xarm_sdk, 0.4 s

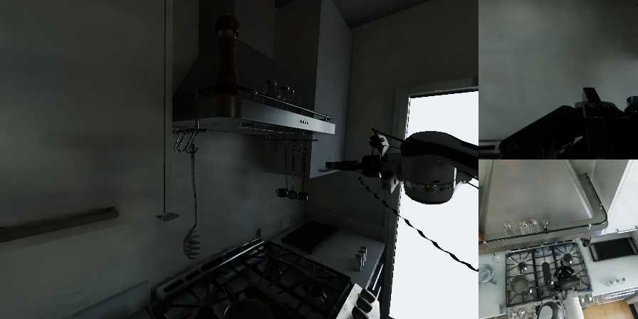R 477 47 621, 95 32 -6, 32 -95 0, 0. Camera -15 687 691, 89 -46 -8, -45 -89 3
arm.set_servo_cartesian([477.2, 46.8, 620.8, -178.3, -86.4, 16.8])
arm.set_gripper_position(0)

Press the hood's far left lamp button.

arm.set_servo_cartesian([464.2, 114.8, 698.1, -178.1, -86.5, 16.1])
